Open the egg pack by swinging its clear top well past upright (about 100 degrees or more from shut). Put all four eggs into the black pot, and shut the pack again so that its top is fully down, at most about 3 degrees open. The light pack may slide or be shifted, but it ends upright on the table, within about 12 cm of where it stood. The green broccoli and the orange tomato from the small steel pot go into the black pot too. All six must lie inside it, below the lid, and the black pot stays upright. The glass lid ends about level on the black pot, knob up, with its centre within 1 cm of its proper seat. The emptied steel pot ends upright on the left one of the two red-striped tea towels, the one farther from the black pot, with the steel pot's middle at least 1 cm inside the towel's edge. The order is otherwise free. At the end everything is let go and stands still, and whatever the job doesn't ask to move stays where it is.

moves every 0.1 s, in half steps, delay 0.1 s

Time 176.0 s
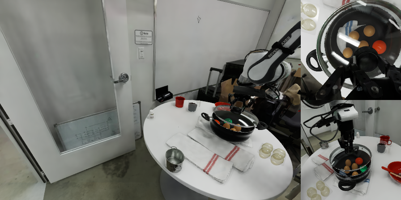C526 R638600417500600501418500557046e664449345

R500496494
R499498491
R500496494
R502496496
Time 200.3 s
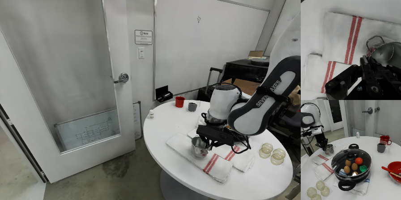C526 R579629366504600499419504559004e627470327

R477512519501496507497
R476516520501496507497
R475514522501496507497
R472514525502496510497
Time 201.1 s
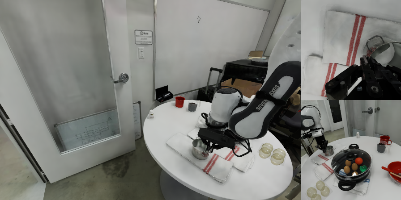C526 R580632365503600499419503558004e627472328

R468504524501496507497
R468504524501496507533
R468504524501496507533
R471504523501496507530
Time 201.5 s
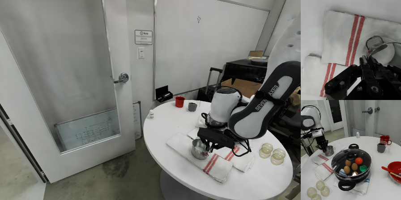C526 R578632367502600499418502558020e627473329

R480504516500498504521
R488504508501498503513
R496502500
R500500496
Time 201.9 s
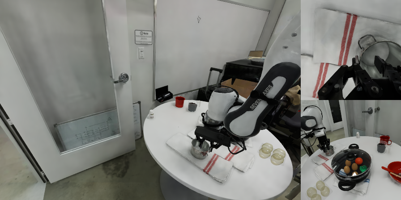C526 R576633369500600500418500557037e627474330

R502498496
R502496496
R503496497
R503496497
R503496497
R503496497
R503496497
R503496499
R504496500
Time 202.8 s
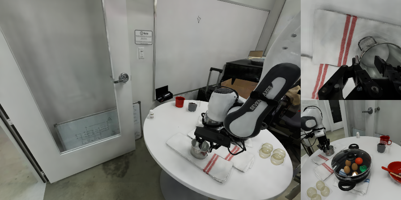C526 R575633368500600500417500556037e627475330

R504496500
R504496500
R504496502
R504496502
R504496502
R502496501
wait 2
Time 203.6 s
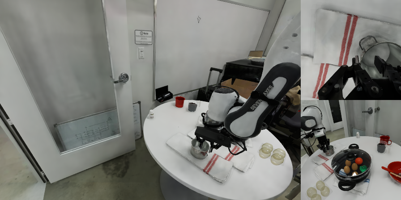C526 R576632368500600500418500557037e627474329

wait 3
R500480500
R500460500
R500436500
R501418498
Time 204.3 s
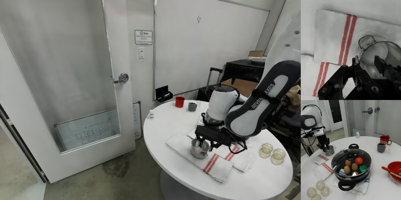C526 R575629369499600501418499557037e628471328

R504398495
R508384492
R511404489495502496500
R514430488495500496500
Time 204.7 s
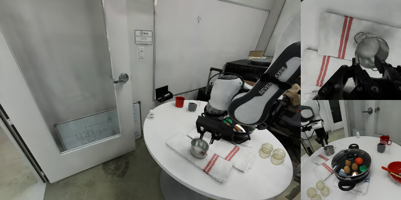C526 R574615370498600501418498557037e631462326

R515462491
R514488493
R511500494
R508504497
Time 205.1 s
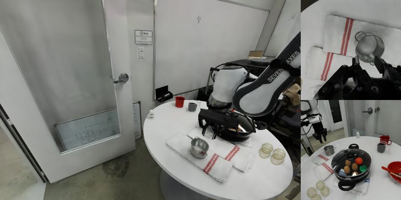C526 R575610369499600500418499557037e634456324

R505502498
hold
hold
hold
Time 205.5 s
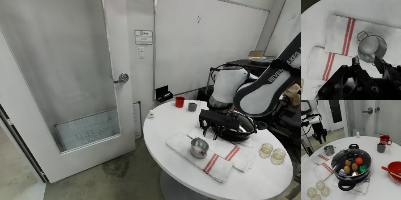C526 R576610368500600500418500557037e634456324

R497498503
R496498505
R496498505
R497500503
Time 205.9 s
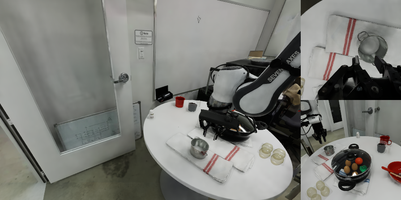C526 R576610368500600499418501557037e634456324

hold
hold
hold
hold
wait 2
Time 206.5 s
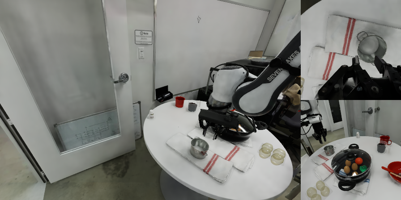C526 R576610368500600499417501556037e634456324

hold
hold
hold
hold
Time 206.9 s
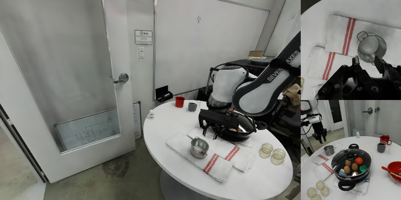C526 R576610368500600499417501556037e634456324

hold
hold
hold
hold
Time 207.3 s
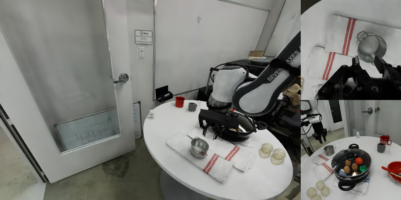C526 R576610368500600499417501556037e634456324

done
